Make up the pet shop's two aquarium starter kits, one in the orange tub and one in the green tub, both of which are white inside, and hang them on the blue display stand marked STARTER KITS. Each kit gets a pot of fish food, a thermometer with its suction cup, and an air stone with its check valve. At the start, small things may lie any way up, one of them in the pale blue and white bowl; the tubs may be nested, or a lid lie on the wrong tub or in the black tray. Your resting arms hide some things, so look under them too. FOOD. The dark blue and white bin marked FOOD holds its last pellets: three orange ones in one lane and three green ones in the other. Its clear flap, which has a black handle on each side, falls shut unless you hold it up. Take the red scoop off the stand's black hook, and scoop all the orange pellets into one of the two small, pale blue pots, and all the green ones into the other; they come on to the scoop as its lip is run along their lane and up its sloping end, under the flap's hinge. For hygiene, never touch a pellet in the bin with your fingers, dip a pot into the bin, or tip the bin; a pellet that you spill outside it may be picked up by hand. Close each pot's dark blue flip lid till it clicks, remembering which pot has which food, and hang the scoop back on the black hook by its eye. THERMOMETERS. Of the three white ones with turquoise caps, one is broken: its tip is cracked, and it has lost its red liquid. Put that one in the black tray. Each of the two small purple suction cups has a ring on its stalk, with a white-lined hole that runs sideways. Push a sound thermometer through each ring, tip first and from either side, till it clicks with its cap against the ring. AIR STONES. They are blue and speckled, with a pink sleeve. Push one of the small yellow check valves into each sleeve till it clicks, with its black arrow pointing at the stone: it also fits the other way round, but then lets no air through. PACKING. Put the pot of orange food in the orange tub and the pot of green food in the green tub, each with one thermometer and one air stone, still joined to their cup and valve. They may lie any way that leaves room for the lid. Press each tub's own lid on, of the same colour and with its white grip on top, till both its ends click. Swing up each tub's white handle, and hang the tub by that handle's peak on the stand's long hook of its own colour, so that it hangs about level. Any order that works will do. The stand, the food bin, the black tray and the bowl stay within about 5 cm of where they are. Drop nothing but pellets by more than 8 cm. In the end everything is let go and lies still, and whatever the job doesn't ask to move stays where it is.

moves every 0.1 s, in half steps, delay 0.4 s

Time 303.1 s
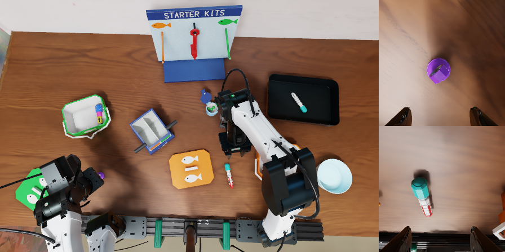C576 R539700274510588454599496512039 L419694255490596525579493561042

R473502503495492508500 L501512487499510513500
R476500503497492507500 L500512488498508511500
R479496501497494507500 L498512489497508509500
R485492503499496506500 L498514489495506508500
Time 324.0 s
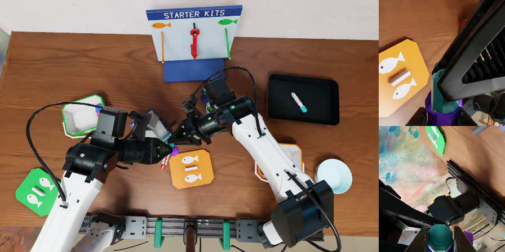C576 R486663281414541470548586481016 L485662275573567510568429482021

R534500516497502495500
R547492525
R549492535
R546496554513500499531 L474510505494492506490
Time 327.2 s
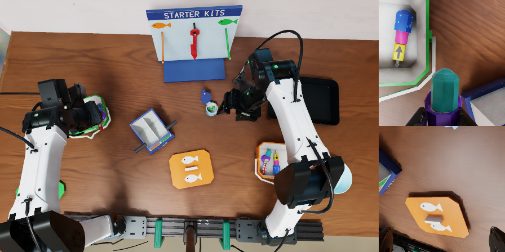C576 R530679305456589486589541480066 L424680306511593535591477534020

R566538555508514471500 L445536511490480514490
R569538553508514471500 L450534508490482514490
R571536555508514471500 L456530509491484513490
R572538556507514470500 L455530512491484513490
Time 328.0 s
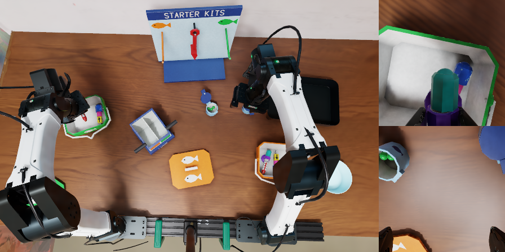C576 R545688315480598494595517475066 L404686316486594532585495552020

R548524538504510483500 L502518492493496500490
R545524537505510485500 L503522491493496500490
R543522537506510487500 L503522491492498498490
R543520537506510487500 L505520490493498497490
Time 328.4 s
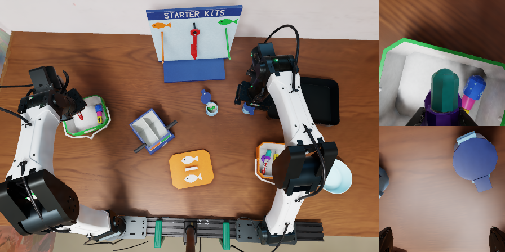C576 R550691318490599496596509474066 L400687317481593531583498556020

R540520533504510488500 L506514491
R537518531505508490500 L505508492
R534514531505508492500 L506508494
R530514528505508492500 L506508494
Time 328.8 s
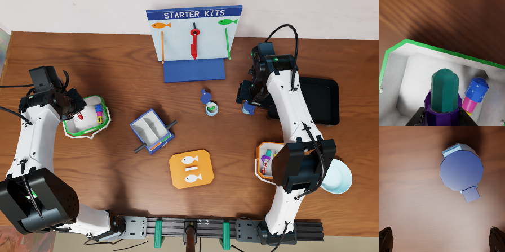C576 R552693319494600497596505473066 L400688317480593530582499557020

R529512527503508493500 L504506495
R528514525504508495500 L504506495
R528514525504508495500 L504506495
R524512518502506496500 L502506496
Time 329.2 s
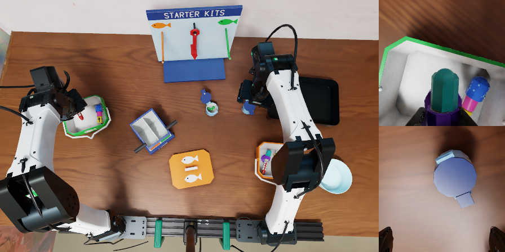C576 R554694320497600498596502472066 L400688317481594529582499557020

R515506512 L502506496
R505500508 L501504497
R500498504
hold
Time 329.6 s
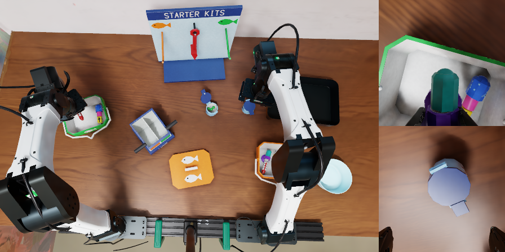C576 R556695322499600498595501470066 L400689316481594528582499557020

hold
hold
hold
L501516502
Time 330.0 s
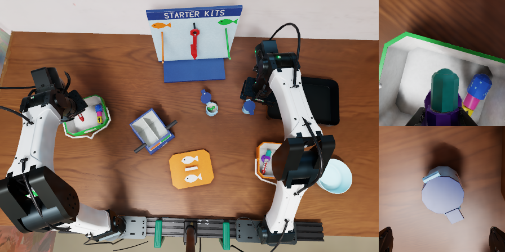C576 R557695324500600499595500469066 L400689316481594528582499557020

L502530503
L502540503
L501544502
L498542501
L498540501
L499540503
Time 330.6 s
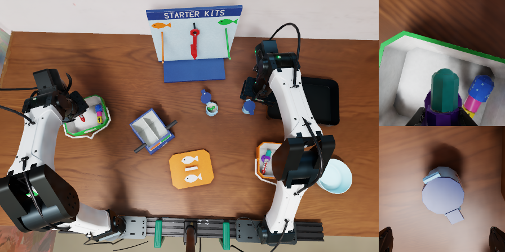C576 R557695324500600499595500469066 L400691316481594528582499557020

L501538502
L500528500
L498522501
L498518504
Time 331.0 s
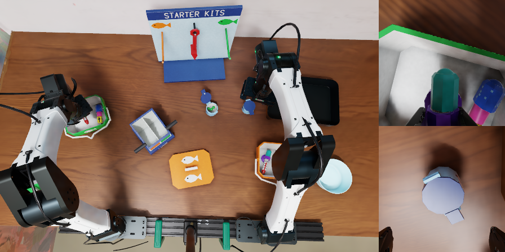C576 R557695324500600499595500469066 L400700316481594528582499557020

L498518504
L498516501
L499516503
L499516503
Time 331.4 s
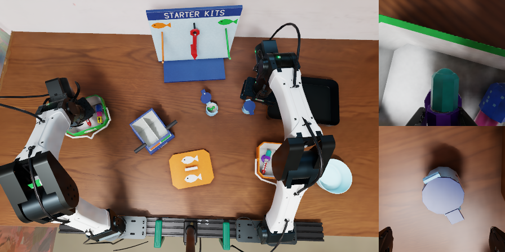C576 R557695324500600499595500469066 L400704315481594527582500557020

L499518503
L499514503
L498506504
L498500504
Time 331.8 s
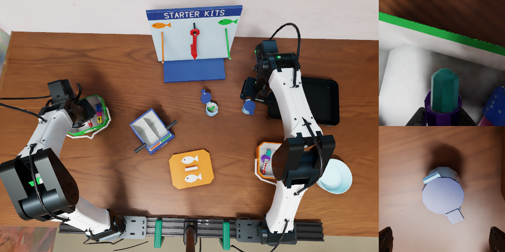C576 R557695324500600499595500469066 L400708315481594527582499557020

L498498504
L498498504
L498498504
L498500504
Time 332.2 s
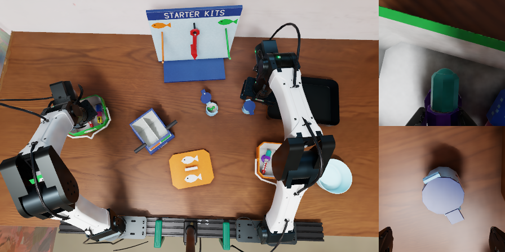C576 R557695324500600499595500469066 L400710315482594527582500557020

hold
hold
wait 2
L500500500500502500514
L500500500500502500510
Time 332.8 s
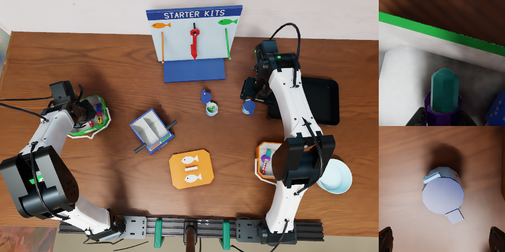C576 R557695324500600499595500469066 L400710316481594528582499557020

L500498500500502500508
hold
hold
hold
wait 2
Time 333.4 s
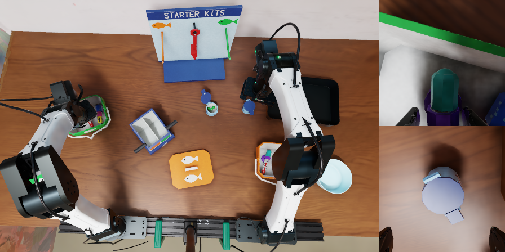C576 R557695324500600499595500469066 L400710316481594528582499557031

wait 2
R501500502500504500500
R503500505500506500500
R503500505500506500500
R502500503
R500500504
R500500504
R500500504
R500500504
R499498506
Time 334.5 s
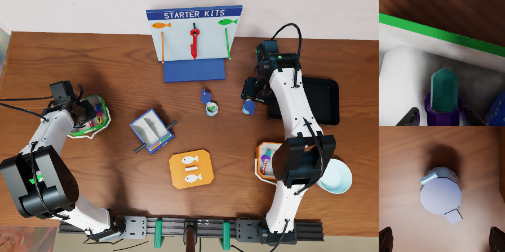C576 R558695324500600499594500467066 L400710316481594528582500557031

R499496506
R499496503
hold
hold
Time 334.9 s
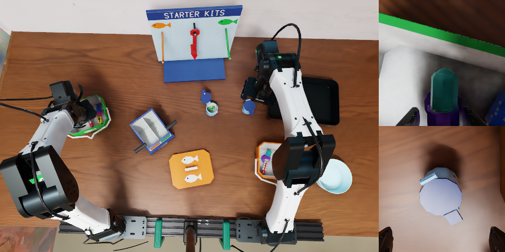C576 R558696324500600499594500466066 L400710316481594528582500557031

hold
R499516498
R499532498
R500550493
R500558486
R499548484494500499500
R500542486494500499500
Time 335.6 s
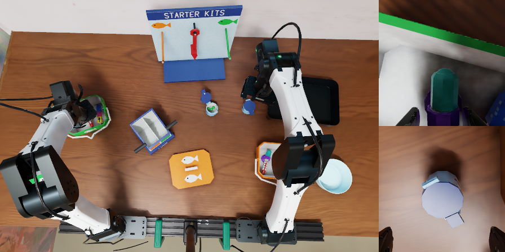C576 R558696325500600501594501466066 L400710316481594528582500557031

R499542487
R499542487494500499500
R499540484493500500500
R499534484493500500500
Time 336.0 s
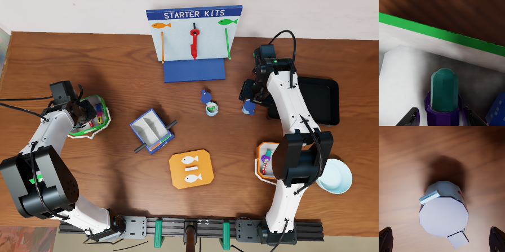C576 R558702325500600502594501466066 L400710316481594528582500557031

R500532486494500499500
R499534487
R500536486494500499500
R500534486493500500500
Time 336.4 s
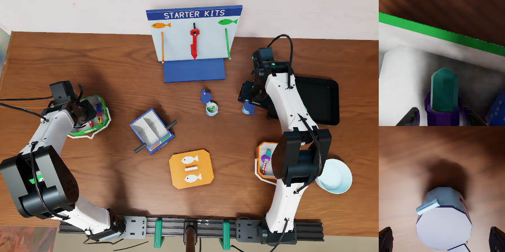C576 R558706325500600502594501466066 L400710316481594528582500557031

R499528484493500500500
R499522487
R500516488
R500516488
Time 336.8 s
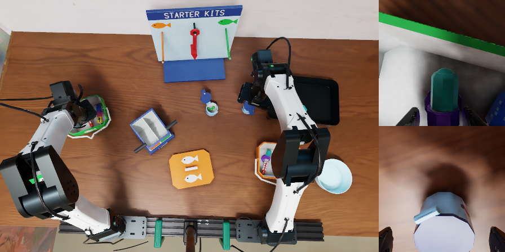C576 R558708325500600502594501466066 L400710316481594528582500557031

R500516488
R500516488
R500514488
R500510493
R500504496
hold
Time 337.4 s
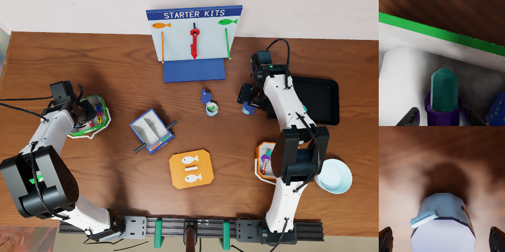C576 R558710325500600500594501466066 L400710316481594528582500557031

hold
hold
hold
R498498501502500499460
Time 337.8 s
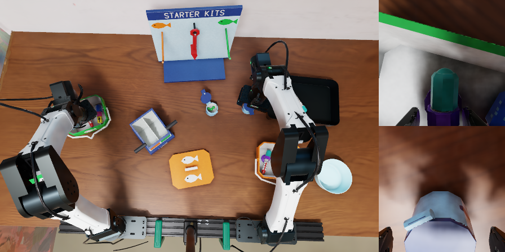C576 R558711324500600499594500466066 L400710316481594528582500557031

R498498501500500500460
R498498501500500500460
R498498501500500500460
R498498501500500500460
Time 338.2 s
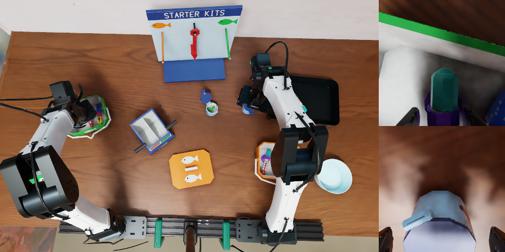C576 R558712323500600499594500466066 L400710316481594528582500557031

R498498501500500500460
R498476501 L501478502
R498454501 L501456502
R503432501503502501490 L498426508
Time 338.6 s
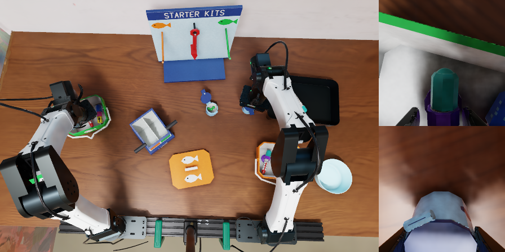C576 R558712324500600499594500466044 L400710316481594528582500557031

R504414509510506501490 L492396524512500504500
R515412493512518500490 L504394528513504506535
R526406481514530500490 L519404526512510504535
R533410467514540500490 L546426520509518503516
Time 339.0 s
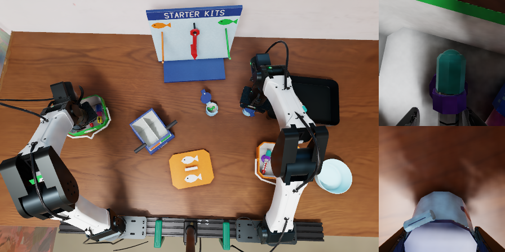C576 R558710321500600495594498465044 L401709312483596522582501557030

R536426453509544499490 L567436519509528503500
R527446461506536498490 L560450519508526502500
R524456463506532498490 L563454517508526502500
R523456462507532500490 L571458514507530500500
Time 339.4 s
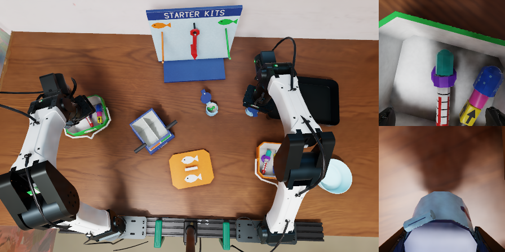C576 R560703319500600496590498457044 L402696313483595525583501556065

R528452458507536500490 L585454514507534500500
R523454476509528499490 L562462512509526499500
R522458474509528499490 L562464512508526497500
R524462463509532499490 L570466510506528498500
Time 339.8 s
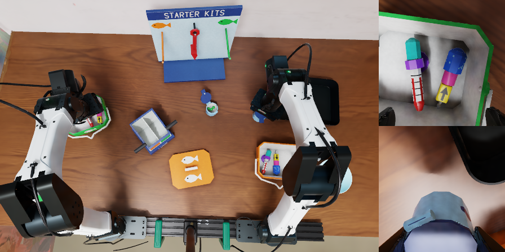C576 R565698311500600495581497442044 L413690314485595528590501544065

R528462458509534499490 L582466509506532498500
R529458464512536500490 L590464514508534497500
R526462467511534498490 L589462512508534497500
R525466465509534499490 L592462514508536497500
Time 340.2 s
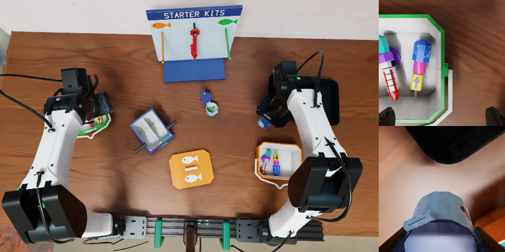C576 R569696305500600494571496430044 L423686315489595531595501531065

R526468462509534499490 L594464513509538496500
R529470460509536499490 L594464513511538498500
R529470460509536499490 L595466511508536497500
R529474460509538499490 L596468512508536497500
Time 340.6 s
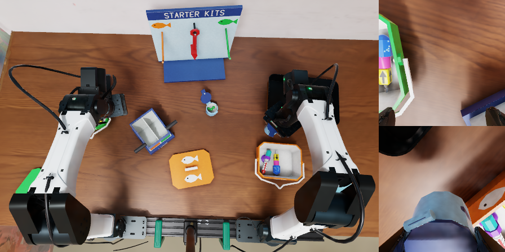C576 R573693297499600495558496419044 L437683315495595532599500514065

R528476458509538499490 L596474512509536496500
R524478463508534497490 L587482510507534496500
R524480463508534497490 L587490510505534497500
R526482462508534497490 L592492514505536497500
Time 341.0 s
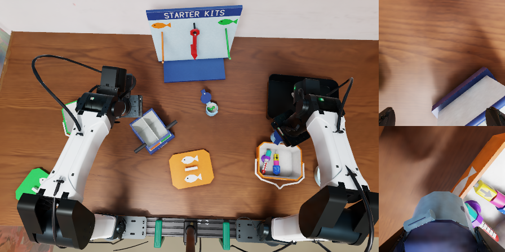C576 R578692289499600495542496409044 L452680315501594534600500495065

R530484457508536497490 L599502513502536499500
R531486459508536497490 L600510512501538497500
R528488458508536497490 L599512510501538497500
R524490463508532497490 L589512509501534497500
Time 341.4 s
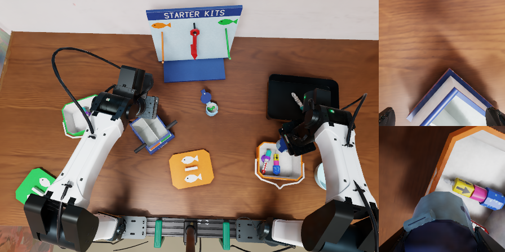C576 R582691282498600495525495403044 L465677315508593536598500478065

R522490467508528497490 L592514510502534496500
R521492470508526497490 L596516512502536496500
R521494470506526498490 L601518509502538496500
R514492481505518497490 L602522508502538499500
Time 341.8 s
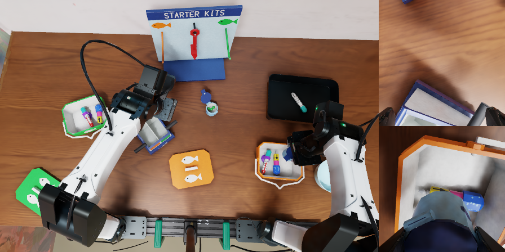C576 R586692275498600495508495400044 L478678315514593534593500462065

R507488493507510496490 L597524507502536499500
R503486501507504496490 L586522509502532496500
R504484502507502496490 L566520507502526496500
R504486502507502496490 L558518508501522497500
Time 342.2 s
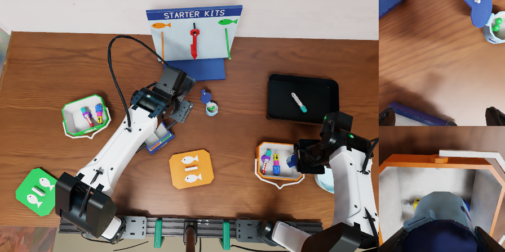C576 R590693269498600496493496400044 L491680315520593532585500447065

R504486502507500496490 L552516507501518497500
R503488501 L549516506501516497500
R503494501 L543518504501514497500
L539514506500514496500
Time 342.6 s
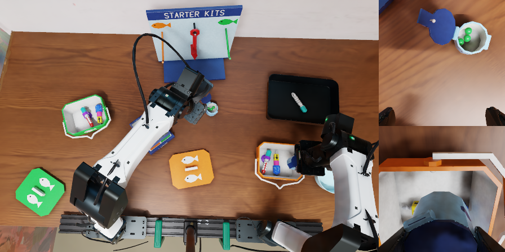C576 R590693268498600496489496401044 L503683315524593529575501434065

L538514507500512496500
L538514507500512496500
L538516504499512498500
L537514505501512497500
